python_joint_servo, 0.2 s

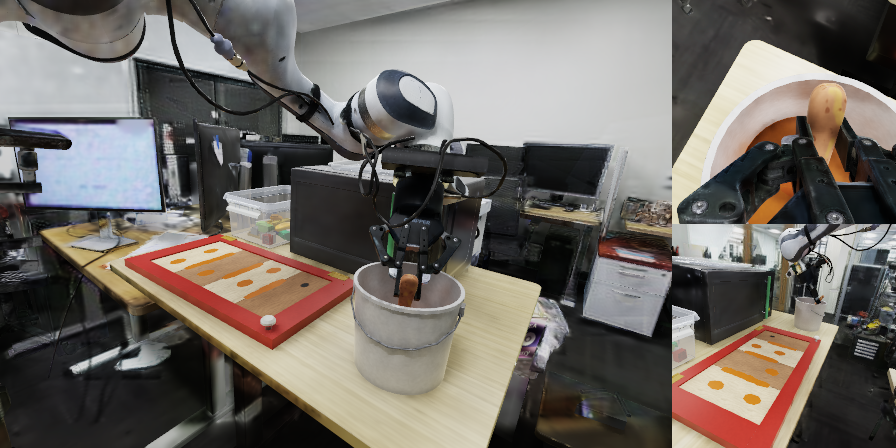R joints -23 41 -10 -74 -20 91 -48, 483 -417 144, -57 -19 -80, -36 93 3, 23. Camera 74 -554 354, 81 52 -27, 55 -83 5
arm.servo_j([-0.404, 0.721, -0.172, -1.292, -0.342, 1.588, -0.839])
arm.gripper.move(0.023)

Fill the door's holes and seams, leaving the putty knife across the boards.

arm.servo_j([-0.401, 0.703, -0.176, -1.329, -0.346, 1.623, -0.812])
arm.gripper.move(0.000)
